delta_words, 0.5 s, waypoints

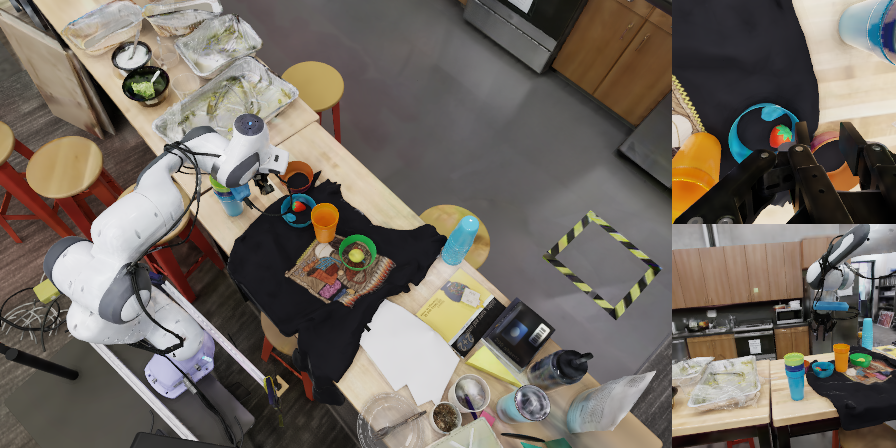R -216 1193 752, -6 99 11, -56 -13 82, 29. Camera 1449, 1 89 47, 100 -1 0

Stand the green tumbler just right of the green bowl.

R left 106 down 4 away 29 tipnear 1 cw 1 open 1
